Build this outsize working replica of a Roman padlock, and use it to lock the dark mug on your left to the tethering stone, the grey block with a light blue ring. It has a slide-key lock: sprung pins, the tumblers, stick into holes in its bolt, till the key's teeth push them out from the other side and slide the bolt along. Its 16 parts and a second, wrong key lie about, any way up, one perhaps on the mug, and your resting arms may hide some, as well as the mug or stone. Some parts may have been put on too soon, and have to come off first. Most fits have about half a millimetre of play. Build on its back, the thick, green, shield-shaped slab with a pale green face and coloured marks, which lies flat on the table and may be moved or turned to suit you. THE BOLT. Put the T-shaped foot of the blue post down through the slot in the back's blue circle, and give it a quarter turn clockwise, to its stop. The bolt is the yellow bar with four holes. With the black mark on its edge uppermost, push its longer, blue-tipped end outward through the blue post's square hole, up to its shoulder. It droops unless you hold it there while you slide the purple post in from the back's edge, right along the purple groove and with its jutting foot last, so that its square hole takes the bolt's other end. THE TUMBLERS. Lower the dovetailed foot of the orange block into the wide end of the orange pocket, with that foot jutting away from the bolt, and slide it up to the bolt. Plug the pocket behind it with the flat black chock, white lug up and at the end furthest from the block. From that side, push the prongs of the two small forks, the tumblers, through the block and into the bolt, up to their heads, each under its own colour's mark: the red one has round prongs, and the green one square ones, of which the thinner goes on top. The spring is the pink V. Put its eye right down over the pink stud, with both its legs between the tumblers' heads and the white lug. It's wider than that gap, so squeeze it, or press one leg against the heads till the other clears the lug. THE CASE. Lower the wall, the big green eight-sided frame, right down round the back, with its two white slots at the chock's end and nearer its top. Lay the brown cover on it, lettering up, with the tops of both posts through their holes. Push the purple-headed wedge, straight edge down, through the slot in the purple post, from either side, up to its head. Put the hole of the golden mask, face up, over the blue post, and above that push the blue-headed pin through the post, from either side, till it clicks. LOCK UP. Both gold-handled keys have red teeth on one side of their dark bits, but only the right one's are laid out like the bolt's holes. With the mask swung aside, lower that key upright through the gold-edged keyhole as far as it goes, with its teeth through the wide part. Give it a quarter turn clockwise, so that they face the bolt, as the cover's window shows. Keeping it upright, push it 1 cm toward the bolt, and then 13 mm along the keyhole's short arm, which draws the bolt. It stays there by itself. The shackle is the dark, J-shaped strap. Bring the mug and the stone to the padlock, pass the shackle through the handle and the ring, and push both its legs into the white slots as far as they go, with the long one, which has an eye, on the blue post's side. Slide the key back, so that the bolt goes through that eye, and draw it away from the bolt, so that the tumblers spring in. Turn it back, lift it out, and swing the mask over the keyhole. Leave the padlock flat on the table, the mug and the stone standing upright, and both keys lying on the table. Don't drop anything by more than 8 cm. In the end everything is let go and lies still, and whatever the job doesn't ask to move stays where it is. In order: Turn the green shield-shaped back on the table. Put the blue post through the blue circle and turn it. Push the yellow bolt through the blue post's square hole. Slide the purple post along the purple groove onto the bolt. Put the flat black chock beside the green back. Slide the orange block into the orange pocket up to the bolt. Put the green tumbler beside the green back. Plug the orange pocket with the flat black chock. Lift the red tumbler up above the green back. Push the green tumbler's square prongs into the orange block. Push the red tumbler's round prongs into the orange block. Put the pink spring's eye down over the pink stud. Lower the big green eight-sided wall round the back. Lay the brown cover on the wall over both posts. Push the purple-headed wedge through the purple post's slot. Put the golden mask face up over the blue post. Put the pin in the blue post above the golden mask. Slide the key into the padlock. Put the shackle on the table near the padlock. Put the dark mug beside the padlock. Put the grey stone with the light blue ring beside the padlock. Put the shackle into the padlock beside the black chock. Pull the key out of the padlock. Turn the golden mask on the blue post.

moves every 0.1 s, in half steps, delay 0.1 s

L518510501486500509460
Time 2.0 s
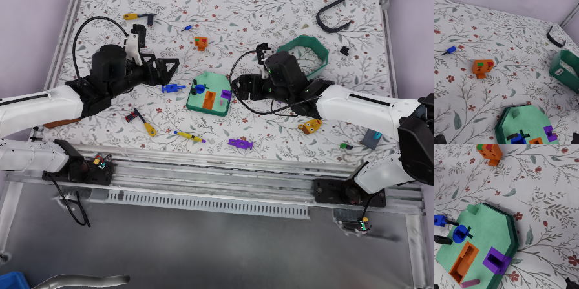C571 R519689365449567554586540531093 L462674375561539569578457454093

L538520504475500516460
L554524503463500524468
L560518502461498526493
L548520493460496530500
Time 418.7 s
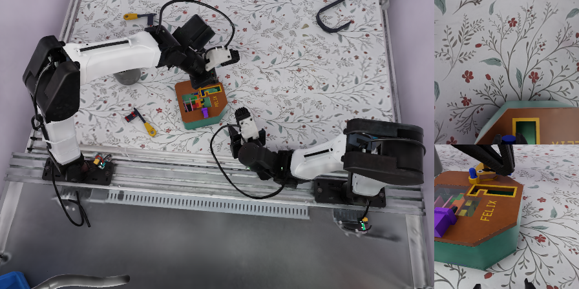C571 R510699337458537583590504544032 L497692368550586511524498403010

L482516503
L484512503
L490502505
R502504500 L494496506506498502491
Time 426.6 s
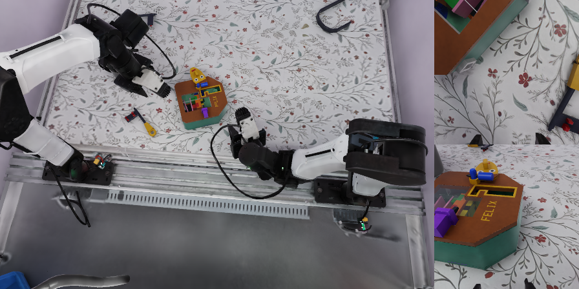C571 R510699336457537583589504545032 L445691358525597495443510419039

L449510451488542507500
L457510454488538505500
L455510457488534505500
L464506462488524505500
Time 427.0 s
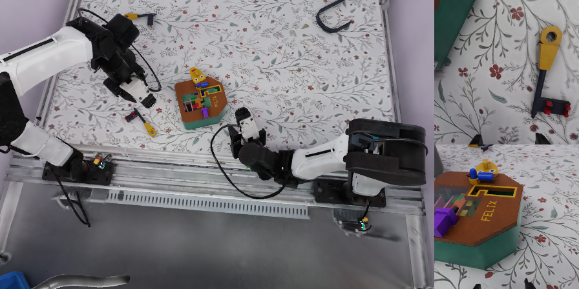C571 R510699336457537583589504545032 L439693354522597490428509431039

L474510465488518503500
L482516469488512503500
L484520471488508505500
L488520475490506503500
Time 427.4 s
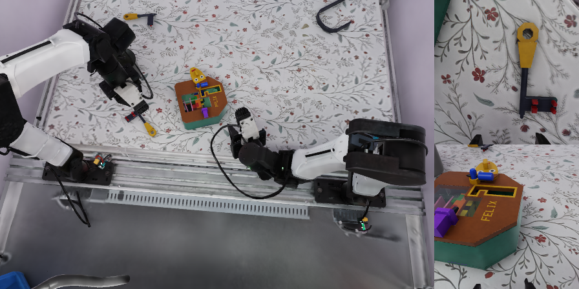C571 R510699336457537583589504545032 L437695351520597486423507437039

L491518479492504502500
L493520480492504502500
L495514484494504502500
L497510486494502502500
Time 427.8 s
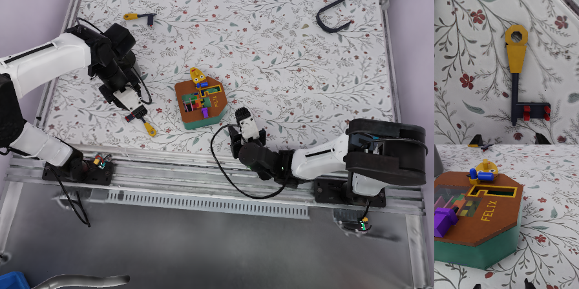C571 R510699336457537583589504545032 L436697350520597485422506438039

L495506488494502502500
L495504488492500502500
L493504486492500502500
L493504486492500502500
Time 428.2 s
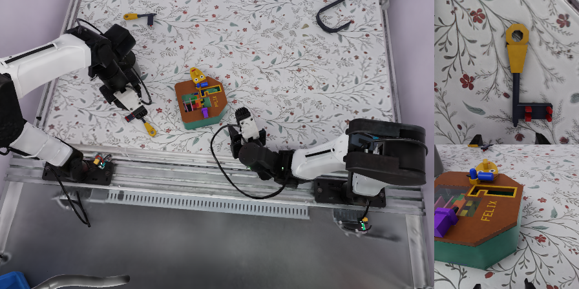C571 R510699336457537583589504545032 L436697350520597485421507439039

L495504486492500502500
L495504486492500502500
L495502488494500502500
L495504490494500502500
L496504494
L498502496
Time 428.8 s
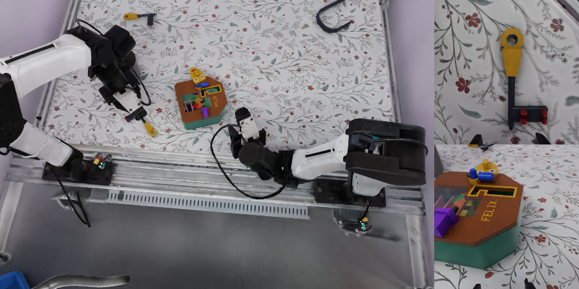C571 R510699336457537583589504545032 L436697348519597483421505439039

hold
hold
hold
hold
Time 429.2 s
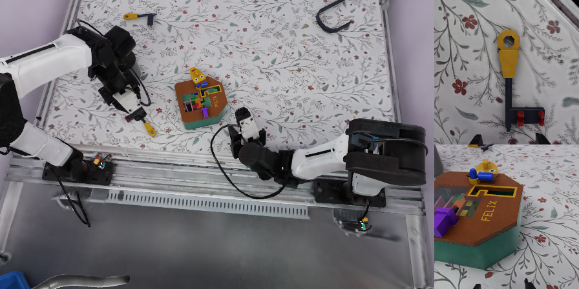C571 R510699336457537583589504545032 L435698348519597482421504439039

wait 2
L502514500
L506526498
L506526498
L508526504
L512522507506500498500
L512524507506500498500
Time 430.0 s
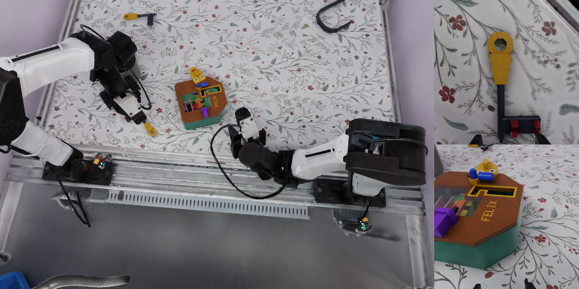C571 R510699336457537583589504545032 L435702346518596480421502439039

L512520507
L513518509506498498500
L513516509506498498500
L512518507506498498500
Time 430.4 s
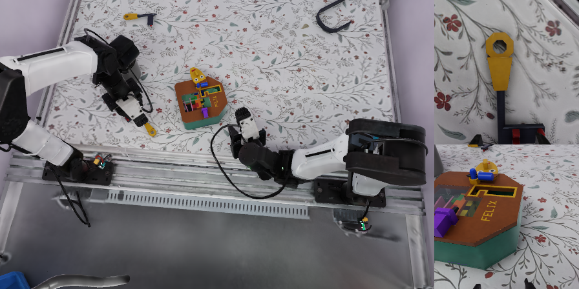C571 R510699336457537583589504545032 L435705346518596480420502440039

L512520505
L512516505504496498500
L510510507504496498500
L511504509504496498500
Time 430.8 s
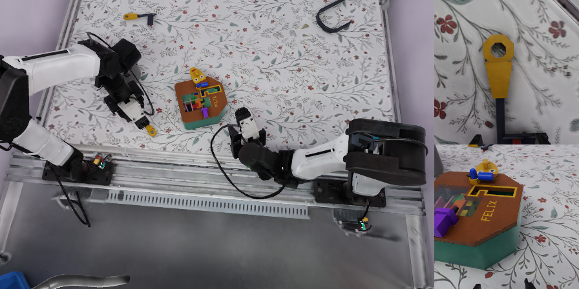C571 R510699336457537583589504545032 L436707345518596480420502440039

L509502510504496498500
L508502508
L508500508
L506500506
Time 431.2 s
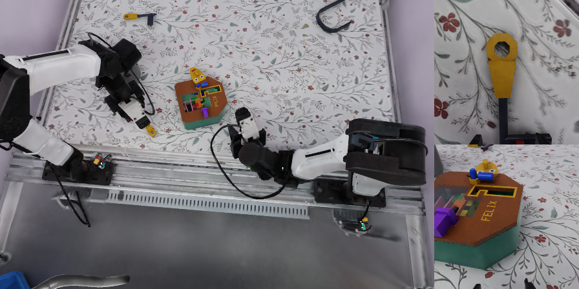C571 R510699336457537583589504545032 L437707346518596481421503439039

L504500504
hold
hold
hold
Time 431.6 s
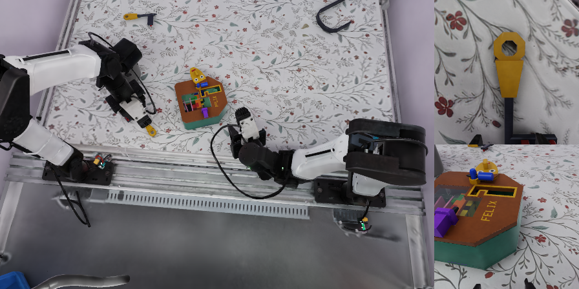C571 R510699336457537583589504545032 L437707347519597482421504438039

hold
L502506498
L502514496
L504520496
L504522496
L504516500
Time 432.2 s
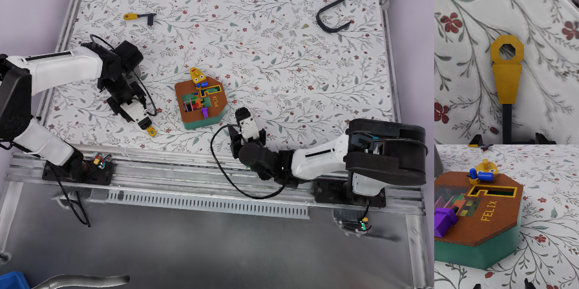C571 R510699336457537583589504545032 L437710345518596481421503439039

L506514500
L506514500
L506514500
L504510502
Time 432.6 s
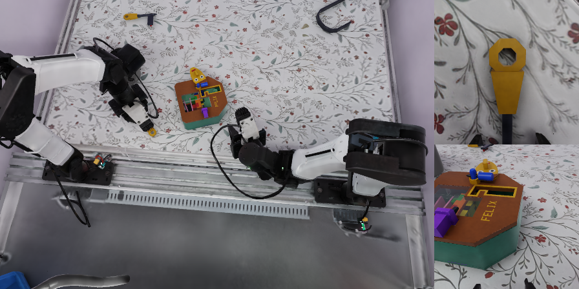C571 R510699336457537583589504545032 L438712345518597481421503439039

L502504504
hold
hold
hold
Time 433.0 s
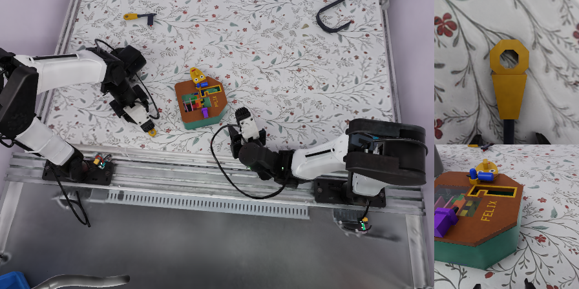C571 R510699336457537583589504545032 L438713345519597482421504439039

L500500500500500500461
L500500500500500500461
L500500500500500500477
L500500500500500500493
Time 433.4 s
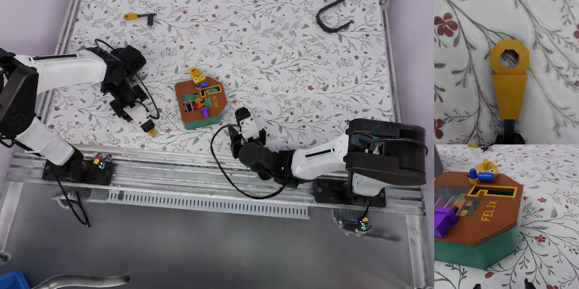C571 R510699336457537583589504545032 L438713345519597482421504439007

L500500500500500500493
L500500500500500500493
L500486502
L502472504
L504442506
L509414512502498498493
R494488504 L524400525512484491493
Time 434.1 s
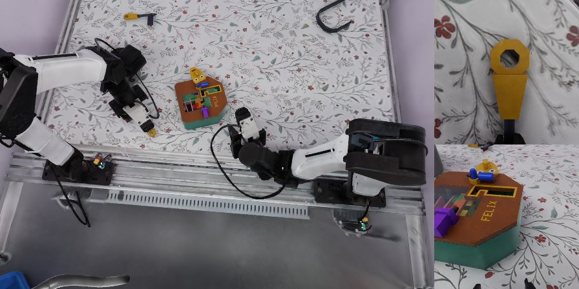C571 R510699336457537583589504545032 L438709346518596481421502439007

R490474507 L532398530519472487493
R483448511 L538418530519460483493
R473426514498500502500 L544434533519454481493
R459418522493498516512 L549446541519450475493
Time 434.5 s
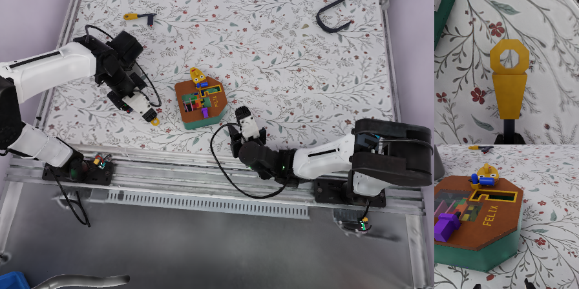C571 R508693337457535583589506544032 L442699349525596491431511429007

R456430527487498525512 L553448549520450471493
R456458529482496531508 L557448551522450467493
R451472525478494537500 L557452549520450463493
R445474523477490543500 L557456543518452461493
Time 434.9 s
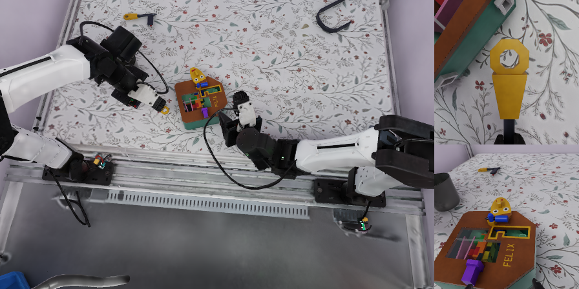C571 R503683341452533581588521543043 L449694354536593505451523416007

R441472524477490549500 L557456545515452457493
R437470526479488553500 L557452545515452455493
R437470526479488555500 L559448545515454451493
R438464528481486555500 L559444543513456449493
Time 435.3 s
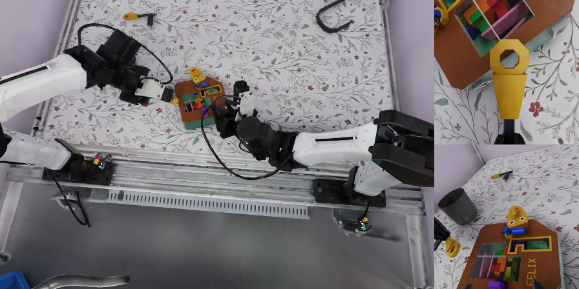C571 R498681345444530577580543542043 L454692357547587516474531409007

R438456528481486557500 L559440543513458445493
R438452530483484557500 L559436541513460443493
R440452530485484555500 L556432539511462441493
R446464527488486541500 L548432533511470449493
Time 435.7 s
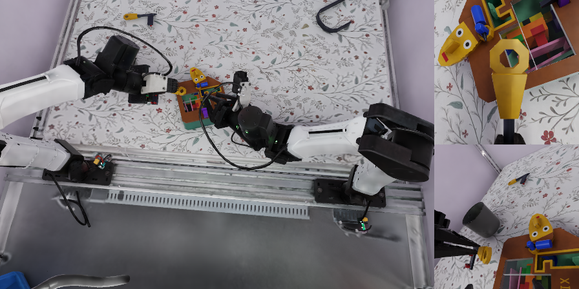C571 R492677349435521573566564540043 L459690359558577527498534406007

R451472521494488530500 L540434532511478457493
R459478516497490520500 L534438528514484465493
R465484516499492514500 L527444522514488471493
R469488518499494510500 L523450519513492475493
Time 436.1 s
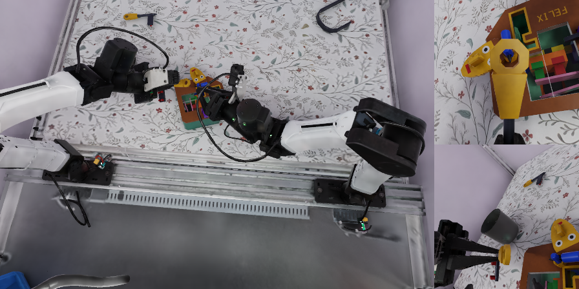C571 R487675351431517570557572539043 L463687361565569532511533406007

R469490520499494510500 L521450519513492477493
R471492520500494508500 L519450519513492477493
R475494516500494506500 L517454517513494481493
R481494511500496506500 L515456515515496483493
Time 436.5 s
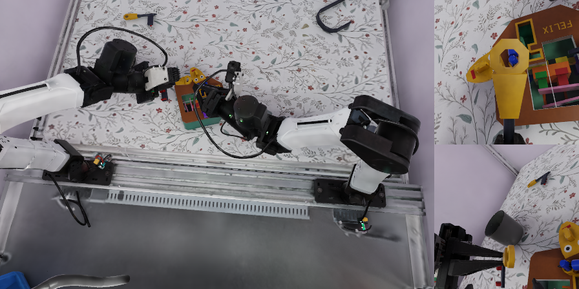C571 R485674353430516570556573539043 L464686361567567534516531406007

R482492507500496506500 L515458515515498485493
R484492507500496504500 L513458515515498487493
R484492507502496504500 L513458515515498487493
R484492507502496504500 L511462513513500489493
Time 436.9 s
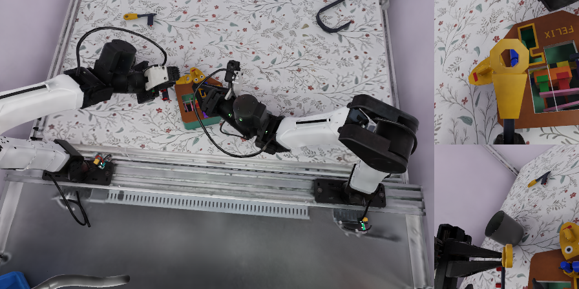C571 R485674354430515569555574539043 L465684361568564535517533407007

R486494507 L507472512512498493493
R492498504 L503486510506498498493
L500496506
L498500504
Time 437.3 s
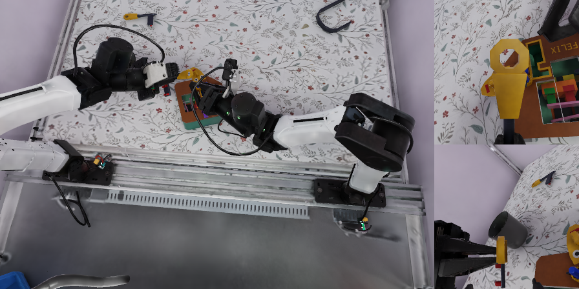C571 R483674354429514569553574540043 L466680362571560538519536409007

L498502504
L498502504
L498502504
hold
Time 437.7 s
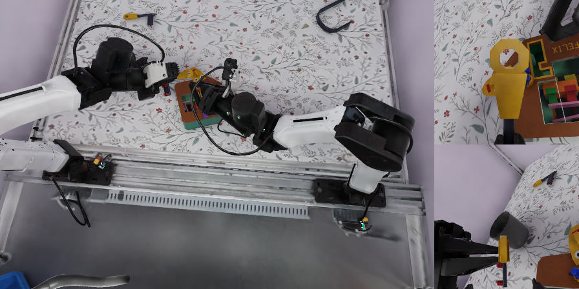C571 R483673354428514568553575541043 L466681363570560538519536409007

hold
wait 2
R494502508
R487504515500498500500
R479506521
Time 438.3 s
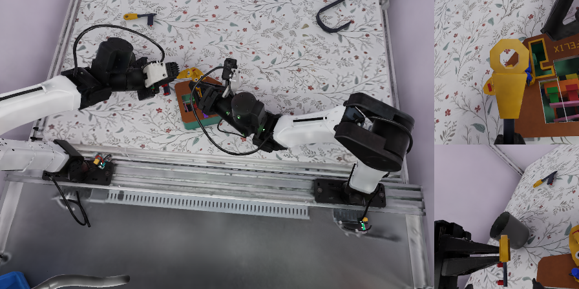C571 R482673355428513568553575541043 L466681363570560539519537409007

R477508523502496500500
R475508522
R473506520
R475504518
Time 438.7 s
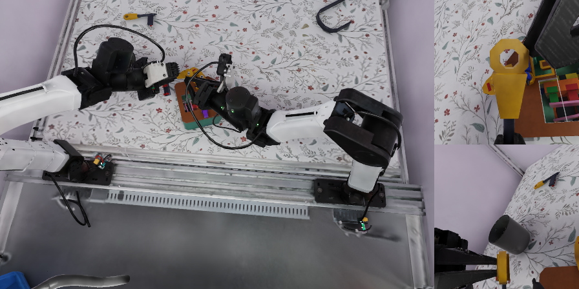C571 R479675359428513568552575541043 L466681363570560539519536409007

R477502515
R483504513
R488504509
R490508507
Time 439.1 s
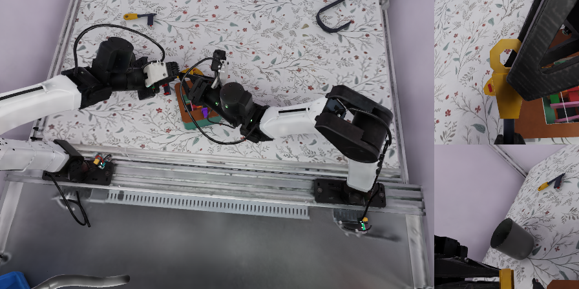C571 R475674362427511568551575542043 L466680363570560539519537409007

R490508507
R486510509
R489512511
R492514506
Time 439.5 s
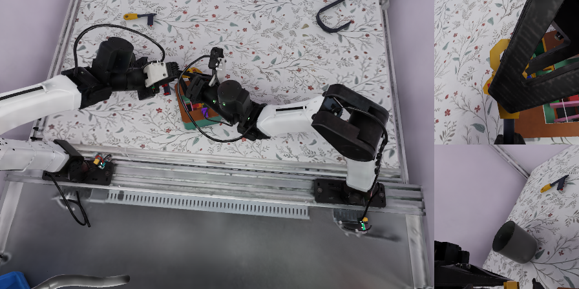C571 R473673363427510568550575543043 L466681363570560539519536409007

R498516502498500494500
R500516500498500494500
R500516498498500494500
R500516498498500494500
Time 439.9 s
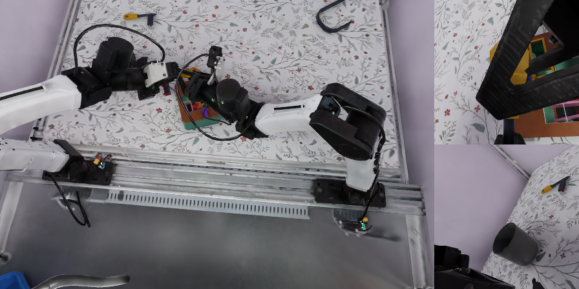C571 R473674364427510568550575543043 L466681363570560539519536409007

R500514498498500494500
R500512498498500494500
R500510498
R500506498
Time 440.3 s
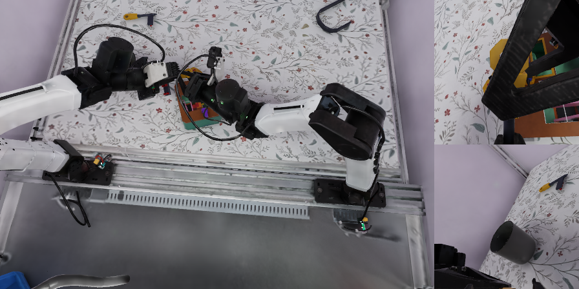C571 R473675364428512568552575542043 L466681363570560539519536409007

hold
hold
hold
hold
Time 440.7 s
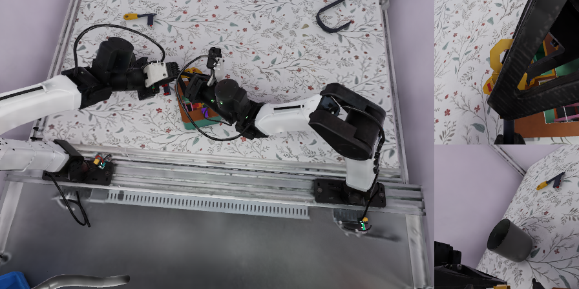C571 R473676364428513568552574542043 L466681363570560539519536409007

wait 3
R500498500500498500460
R500498500500498500460
R500498500500500500471
R500498500500500500490
